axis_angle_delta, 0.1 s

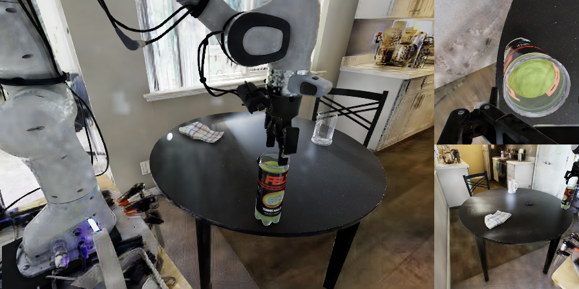R 417 -307 223, 0 0 -100, 59 81 0, 87. Camera -7 -556 503, 59 66 -47, 74 -67 -1

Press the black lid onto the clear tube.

position: 1.5 1.2 1.9; rotation: 0.00 -0.01 1.00 5.1; gripper: 8.8
